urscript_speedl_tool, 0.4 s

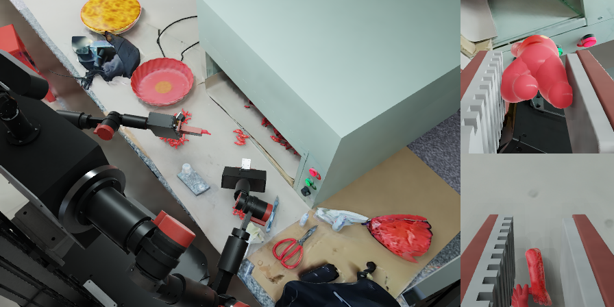R 59 1207 707, 9 65 76, 99 0 -12, 14. L -106 1093 780, 98 3 -17, -3 -95 -32, 18. Camera 1248, 0 84 54, 100 0 0

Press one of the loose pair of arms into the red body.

speedl(in_tool([-0.009, -0.001, 0.010, -0.15, 0.00, 0.10]), a=5) # right
rq_move(205) # right
speedl(in_tool([0.003, -0.003, -0.001, 0.00, 0.01, -1.23]), a=5) # left
rq_move(209) # left
